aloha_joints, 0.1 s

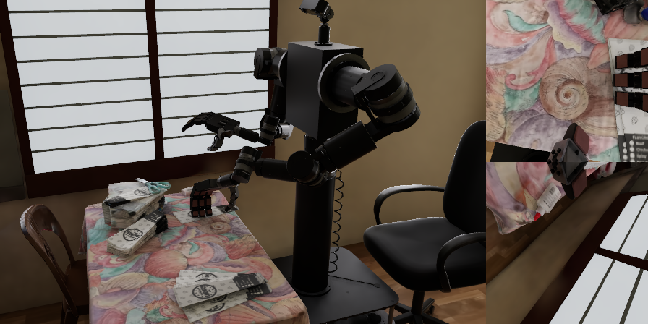R joints 95 -78 -132 -109 -90 86 63, 353 -473 239, 93 1 -38, 1 -100 0, 117, tips -37 84 167, 68 210 227, 65 238 202, 65 258 170. L joints 38 112 146 37 105 33 61, 406 -104 51, -62 -40 -68, -79 36 50, 90, tips -29 -94 162, 6 -186 191, 0 -210 166, -1 -232 139. Camera 947 1677 957, -32 -88 -34, -94 34 0
[0.665, 1.949, 2.553, 0.654, 1.825, 0.568, 1.057, 0.74, -0.029, -0.094, 0.162, 0.006, -0.186, 0.191, 0.000, -0.210, 0.166, -0.001, -0.232, 0.139, 1.659, -1.366, -2.312, -1.895, -1.579, 1.507, 1.095, 1.00, -0.037, 0.084, 0.167, 0.068, 0.210, 0.227, 0.065, 0.238, 0.202, 0.065, 0.258, 0.170]

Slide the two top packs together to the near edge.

[0.683, 1.924, 2.533, 0.727, 1.901, 0.596, 0.992, 0.75, -0.029, -0.094, 0.162, 0.006, -0.186, 0.191, -0.001, -0.210, 0.166, -0.002, -0.231, 0.139, 1.659, -1.366, -2.312, -1.895, -1.579, 1.507, 1.095, 1.00, -0.037, 0.085, 0.167, 0.068, 0.210, 0.227, 0.065, 0.238, 0.202, 0.065, 0.257, 0.170]
